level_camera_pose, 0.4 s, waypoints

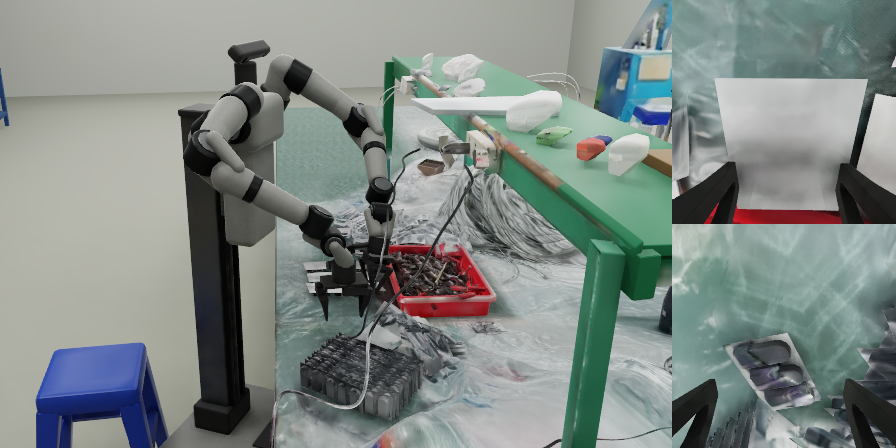R 18 771 1490, 0 100 1, 98 0 22, 80. L 95 783 1673, -14 98 -16, -23 13 96, 58. Camera 840, 0 34 94, 100 0 0
R505693622500600501598500522080 L524696668486598484477513596058

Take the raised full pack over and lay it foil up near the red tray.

R504695622501600500598499520081 L524696669487598486478511597053
